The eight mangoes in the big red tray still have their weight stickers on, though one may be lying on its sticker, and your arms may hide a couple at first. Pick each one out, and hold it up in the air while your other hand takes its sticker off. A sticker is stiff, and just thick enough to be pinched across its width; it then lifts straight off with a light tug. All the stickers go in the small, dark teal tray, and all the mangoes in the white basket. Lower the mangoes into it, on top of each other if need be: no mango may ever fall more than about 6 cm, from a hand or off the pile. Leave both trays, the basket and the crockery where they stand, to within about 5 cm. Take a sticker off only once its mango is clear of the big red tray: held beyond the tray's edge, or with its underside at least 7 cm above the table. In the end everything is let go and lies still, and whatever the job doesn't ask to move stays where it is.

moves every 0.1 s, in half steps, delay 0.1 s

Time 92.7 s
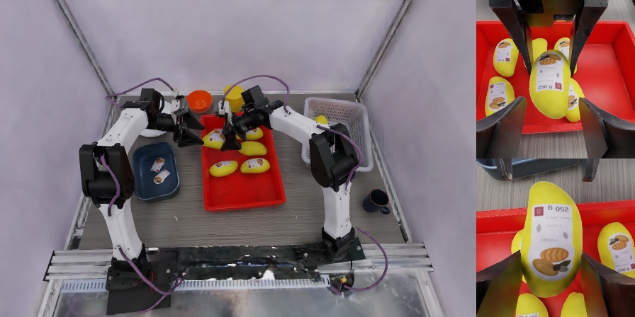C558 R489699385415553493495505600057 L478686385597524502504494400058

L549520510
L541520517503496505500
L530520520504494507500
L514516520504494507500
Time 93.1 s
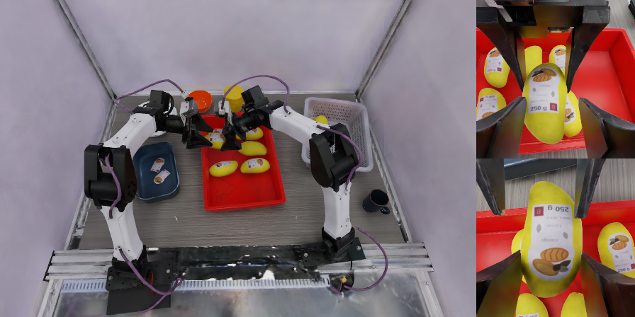C558 R489699385415553493495505600057 L486687384597523500502492400058

L505512520505494505500
L498512516505494505500
L499514514505494505500
L497514514502494507500
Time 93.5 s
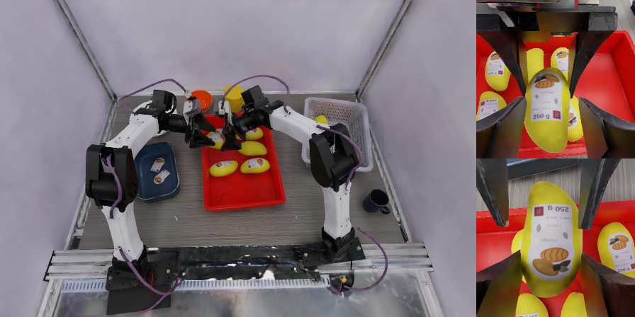C558 R489699385415553493495505600057 L487687384597523500502493400058

L497514512502494507500
L498512510502494507500
L498510508
L499506504
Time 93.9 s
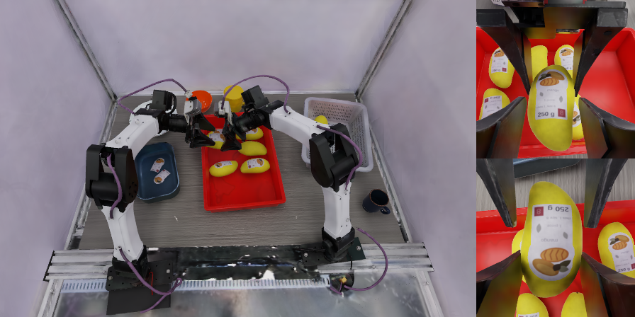C558 R489699385415553493495506600057 L486689386597525503504494400058

hold
hold
hold
L501496496
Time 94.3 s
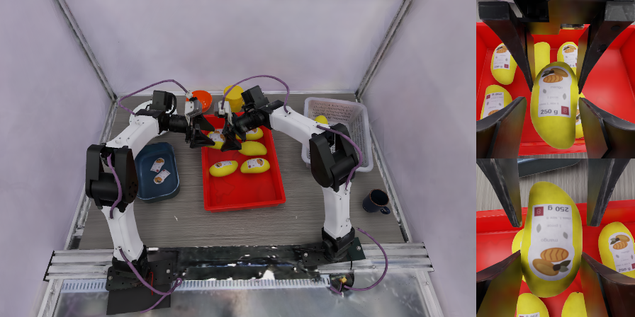C558 R489699385415553492495506600057 L486689386596527504506494400058

L500498498
hold
hold
hold
L500502498500502498460
